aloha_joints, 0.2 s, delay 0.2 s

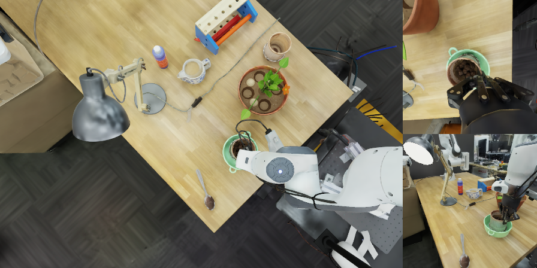R joints 16 16 11 -145 -19 163 -28, 415 221 91, 7 -2 -100, -94 34 -7, 7. Camera 578 331 1051, 6 -7 -100, -77 -64 0
[0.272, 0.275, 0.191, -2.524, -0.325, 2.841, -0.481, 0.08]

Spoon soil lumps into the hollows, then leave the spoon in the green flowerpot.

[0.271, 0.275, 0.193, -2.526, -0.322, 2.832, -0.484, 0.36]
